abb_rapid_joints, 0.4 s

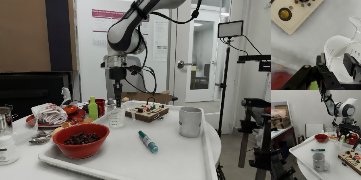R joints -17 58 10 -80 -4 132 -38, 691 -87 87, -8 11 -99, -50 85 14, 33. Camera 337 519 276, 40 -90 -17, -91 -41 0
MoveAbsJ [-16.7,57.5,9.9,-79.8,-4.4,131.5,-37.8], vmax, fine, tool0;
g_MoveTo 33.5;

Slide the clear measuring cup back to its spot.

MoveAbsJ [-16.2,58.4,9.3,-78.9,-4.4,132.3,-37.7], vmax, fine, tool0;
g_MoveTo 33.3;
